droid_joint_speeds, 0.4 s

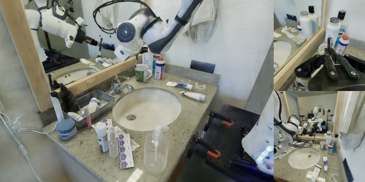R joints 6 19 -1 -119 -89 129 -51, 667 -101 238, 47 -75 -47, -84 -54 1, 13. Camera 110 572 500, 55 -67 -51, -77 -64 0

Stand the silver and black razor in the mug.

[-0.14, 0.17, -0.15, 0.25, -0.10, 0.23, -0.10, 1.00]
